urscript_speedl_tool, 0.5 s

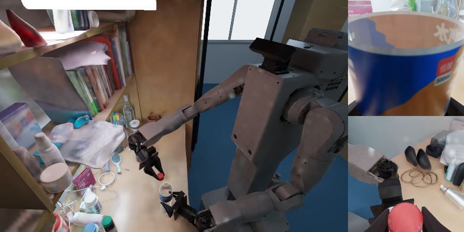R -65 655 481, 64 30 -71, -74 1 -67, 31. L -37 828 472, -80 8 59, 60 0 80, 63. Base. Camera 943, 0 56 83, 100 0 0

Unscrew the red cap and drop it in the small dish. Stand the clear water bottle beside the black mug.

speedl(in_tool([-0.052, 0.050, -0.123, -0.66, -0.07, 0.32]), a=5) # right
rq_move(255) # right
speedl(in_tool([0.000, 0.000, 0.001, 0.00, 0.00, 0.00]), a=5) # left
rq_move(193) # left
set_base([0.000, 0.000, 0.000])
